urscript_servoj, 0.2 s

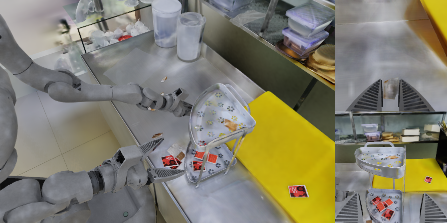R joints -129 4 7 -162 6 -16 6, 330 -258 318, 92 0 -38, -2 -100 -3, 119. L joints 35 -5 20 -61 -9 26 14, 675 33 17, 76 -11 -64, -14 -99 0, 33. Camera 126 -553 983, 34 53 -78, 84 -54 0
servoj([-2.2496, 0.0756, 0.1255, -2.8341, 0.1019, -0.2770, 0.1040]) # right
rq_move(3) # right
servoj([0.6148, -0.0945, 0.3506, -1.0715, -0.1583, 0.4521, 0.2431]) # left
rq_move(184) # left

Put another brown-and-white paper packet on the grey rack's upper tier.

servoj([0.6089, -0.0837, 0.3722, -1.0677, -0.1878, 0.4474, 0.2574]) # left
rq_move(211) # left
